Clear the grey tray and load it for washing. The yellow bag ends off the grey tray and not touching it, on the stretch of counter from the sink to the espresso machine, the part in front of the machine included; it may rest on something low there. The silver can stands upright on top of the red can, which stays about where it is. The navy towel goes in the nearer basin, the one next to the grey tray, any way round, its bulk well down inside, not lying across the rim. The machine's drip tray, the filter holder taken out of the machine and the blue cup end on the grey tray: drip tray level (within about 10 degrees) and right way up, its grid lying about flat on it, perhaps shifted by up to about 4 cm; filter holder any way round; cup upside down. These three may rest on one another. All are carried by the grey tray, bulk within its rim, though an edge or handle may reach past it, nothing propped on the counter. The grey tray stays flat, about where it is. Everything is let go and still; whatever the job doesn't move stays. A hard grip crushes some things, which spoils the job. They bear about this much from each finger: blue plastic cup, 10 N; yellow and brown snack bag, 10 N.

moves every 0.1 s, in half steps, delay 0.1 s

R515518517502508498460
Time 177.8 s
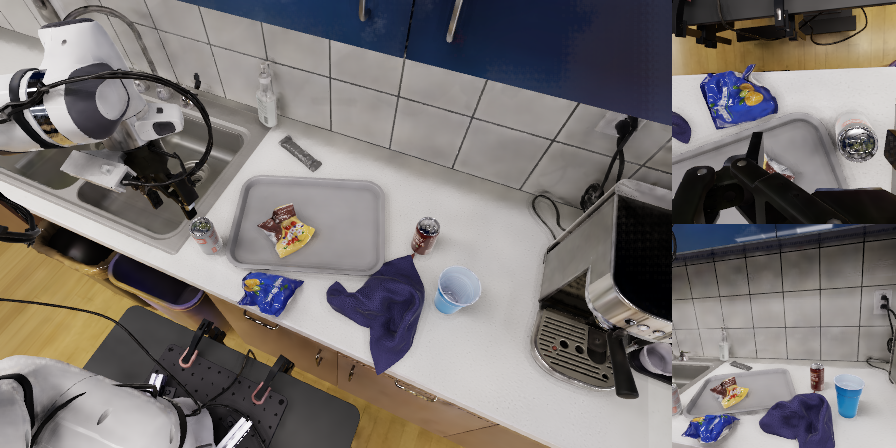C557 R426654353512597478411520541087e419542258

R529536537501516496460
R545554555501522492462
R540546550501520492471
R541548557501520492481
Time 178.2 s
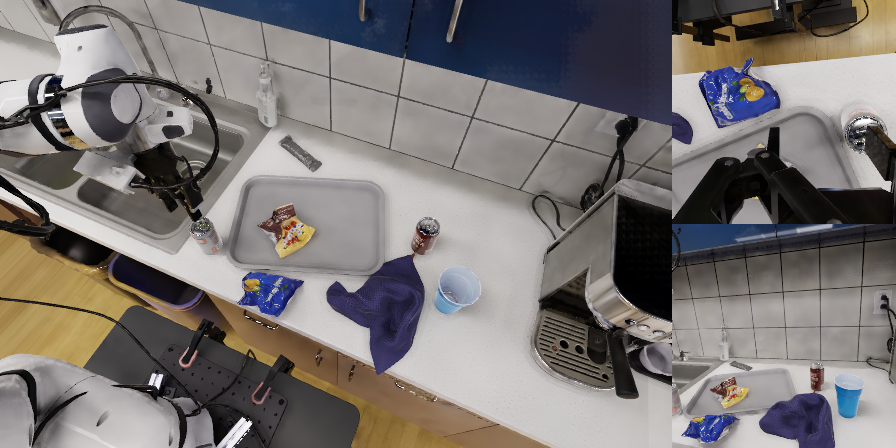C557 R430660357512597478415522548055e421542264

R543548565501522492490
R548552572502526489500
R538542560501520492500
R540546562501522492500
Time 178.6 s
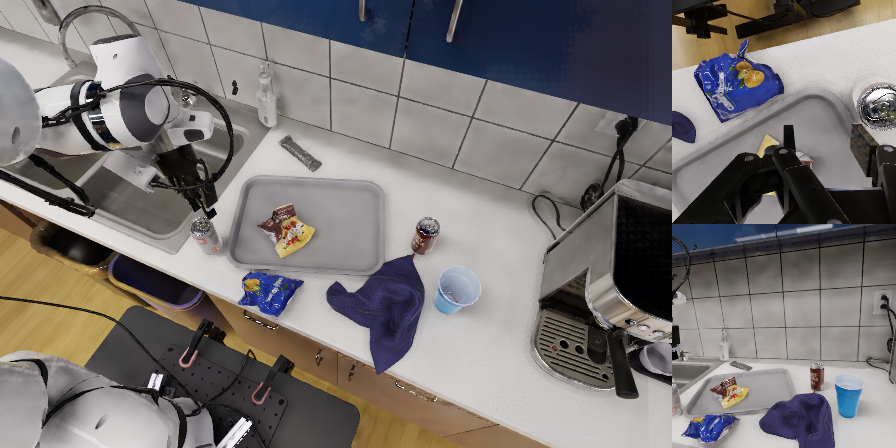C557 R435666363513596477421524556045e425543273

R543548565501524492500
R550552574502526491500
R540542562501520494500
R542546563501522492500
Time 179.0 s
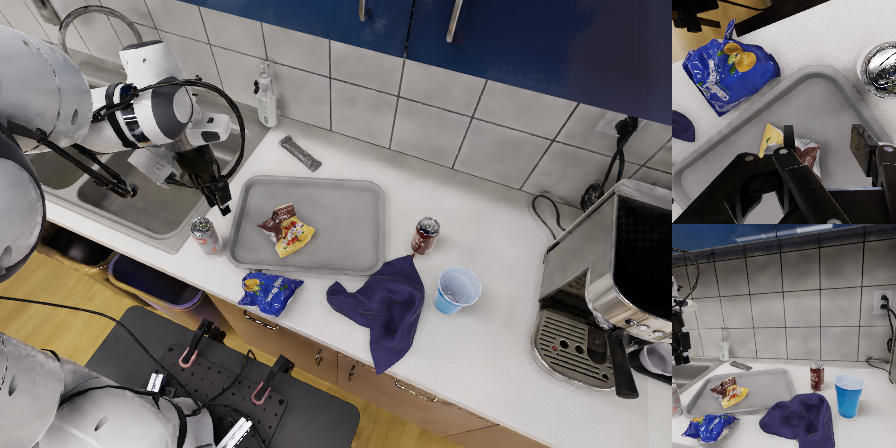C557 R441673370514596476428526564045e430545284

R545548567502524491500
R550552570502524489500
R542544561502520491500
R539540556502518491500
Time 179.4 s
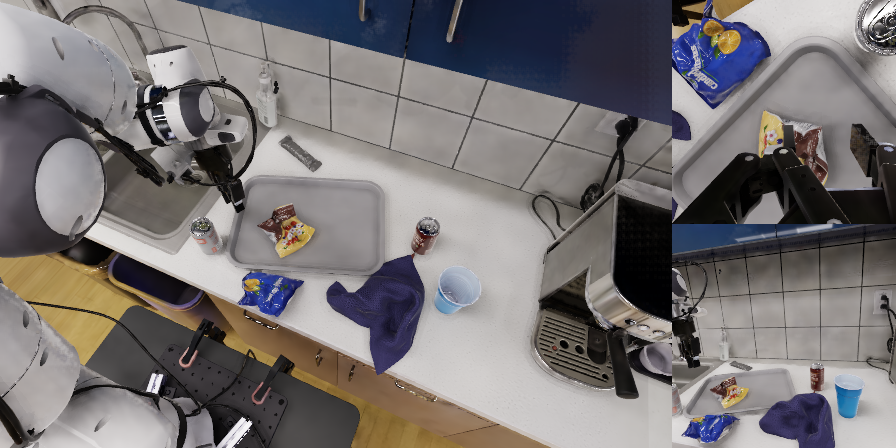C557 R446680377515596475436528571045e435549294

R534534551503516493500
R531528547503516493500
R528524544501514494500
R525520538501510494500
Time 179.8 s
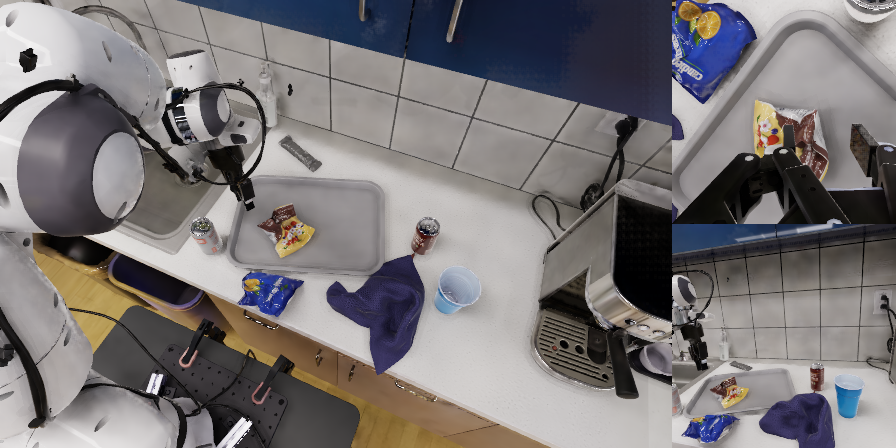C557 R450685382514596474442529576045e439553301

R522518532501508494500
R520514529501508494500
R517512527501508492500
R517510525501508492500
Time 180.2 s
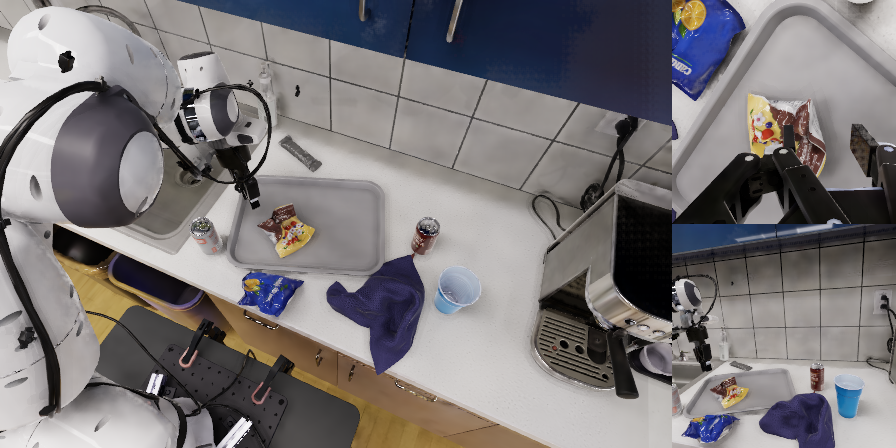C557 R453688386514596474445529578045e440556305

R517510525501506494500
R514506522501504494500
R513502518501504494500
R511500514501502494500
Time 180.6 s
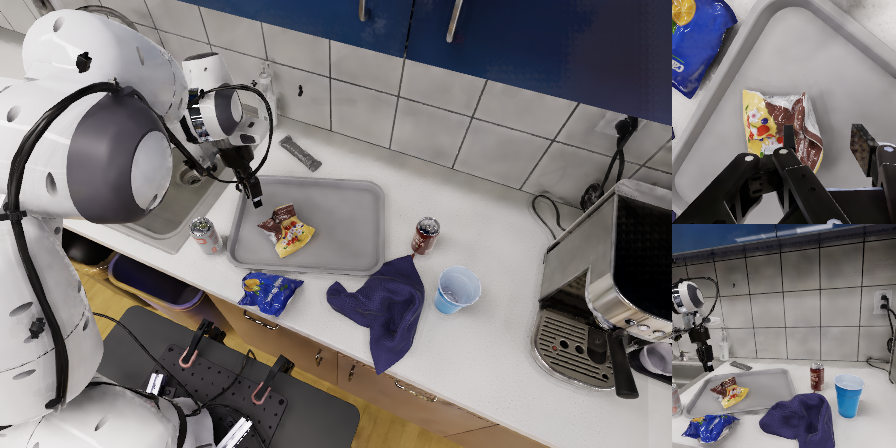C557 R454690387514595474448530580045e441557307

R508498511
R508496511
R508496511
R508498509
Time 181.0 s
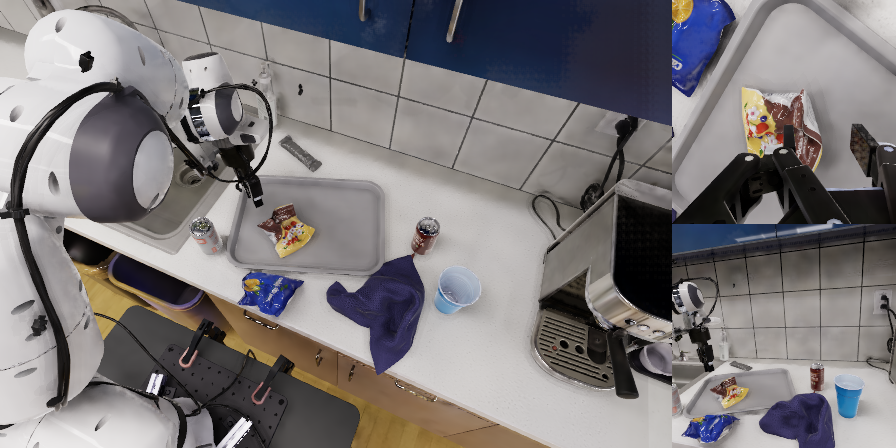C557 R454690388515595474448530580045e441558307

R505500505
hold
hold
hold
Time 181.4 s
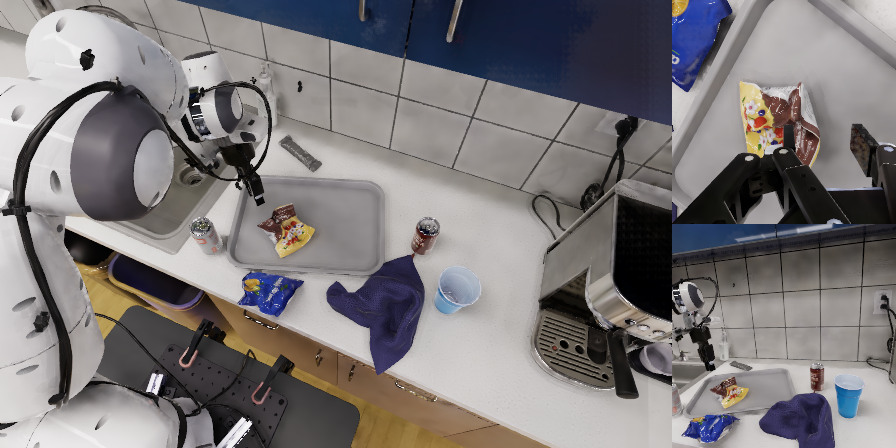C557 R455690389516595475449530581045e441558308

R499498496
R499496496
hold
hold
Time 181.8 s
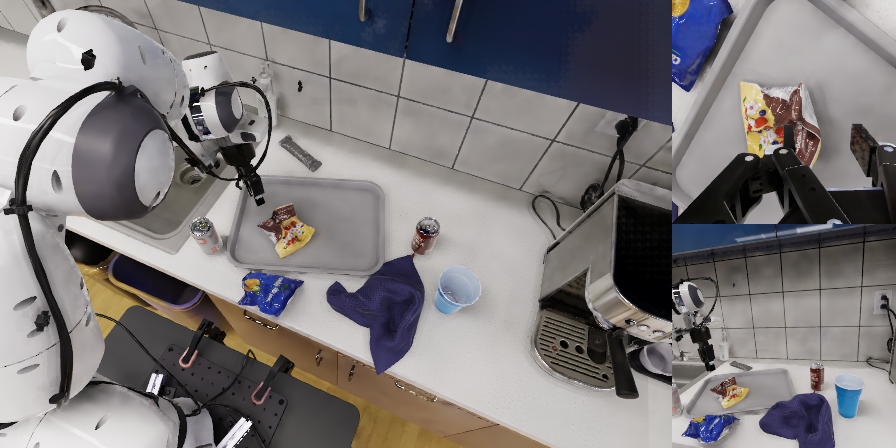C557 R455690389517595474449531580045e441559308

hold
R510540488e508512513
R524618465e523536536
R529658450e532548549
R520638456e528542542
R505588473
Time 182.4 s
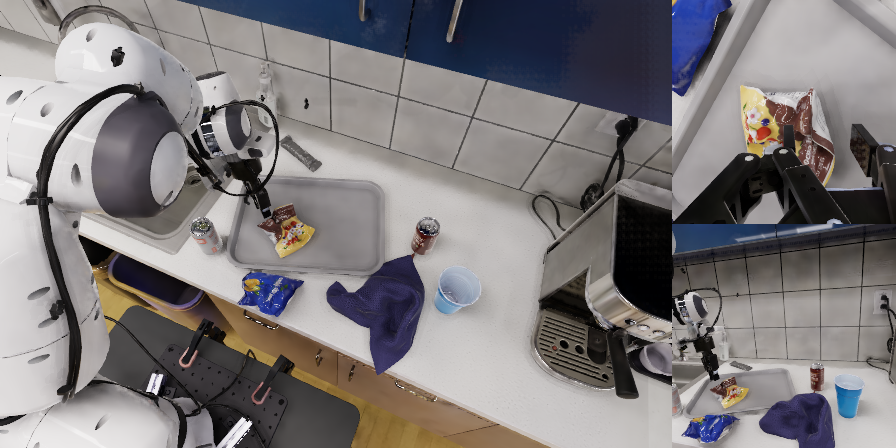C557 R459706383518594472449533580045e443562312

R497532494
R497502505505498503500
R497492507506498501500
R497494505
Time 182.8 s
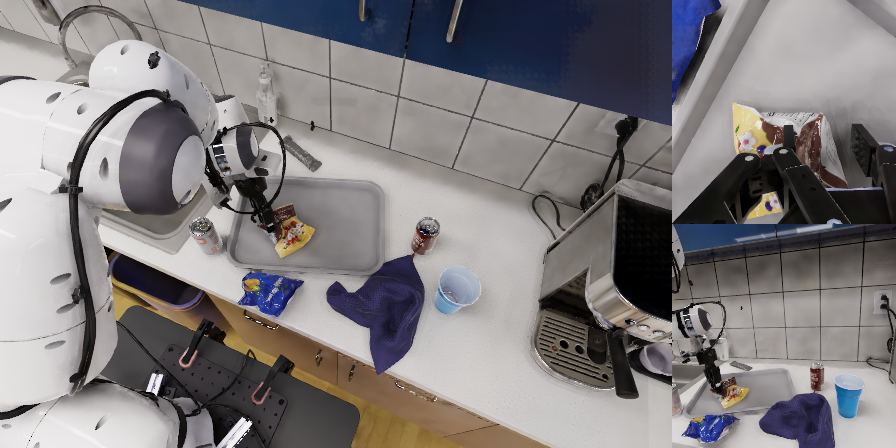C557 R459711383517595472449533580045e445565315

R496494501
R497496496
R497496493
R499498492
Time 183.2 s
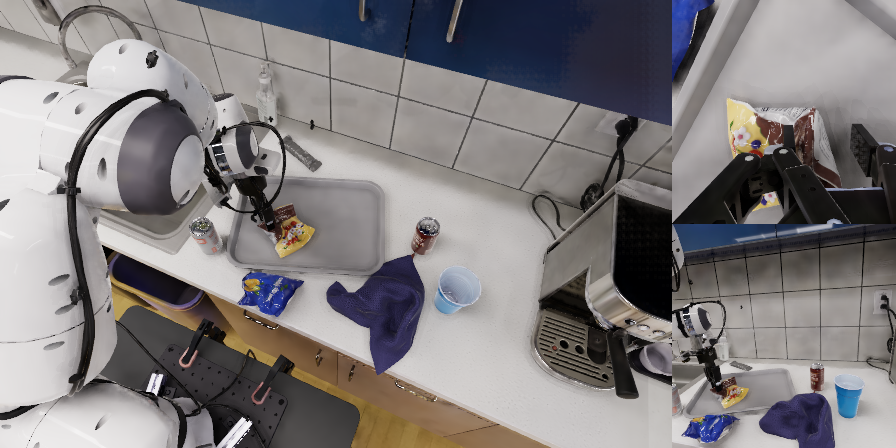C557 R459710384517595474449531580045e445565315

R499500492
R501500496
hold
hold
